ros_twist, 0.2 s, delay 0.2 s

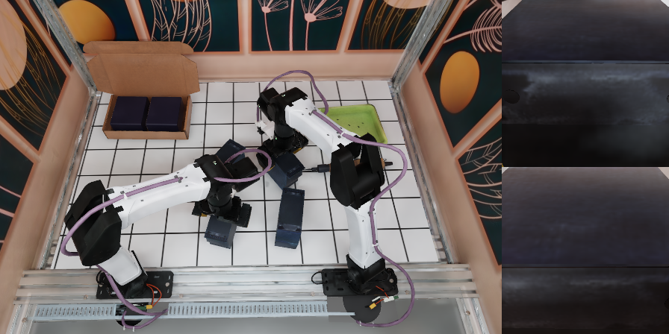R 344 -106 92, -4 -2 -100, 57 -82 -1, 92. L 157 65 96, 0 0 -100, -26 -97 0, 91. Camera -166 -7 939, 49 -1 -87, -2 -100 0

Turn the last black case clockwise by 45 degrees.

right_twist: {linear: {x: 0.001, y: 0.000, z: -0.004}, angular: {x: 0.00, y: 0.00, z: 0.00}}
right_gripper: {position: 0.092}
left_twist: {linear: {x: -0.001, y: -0.004, z: 0.001}, angular: {x: -0.03, y: 0.01, z: 0.02}}
left_gripper: {position: 0.092}
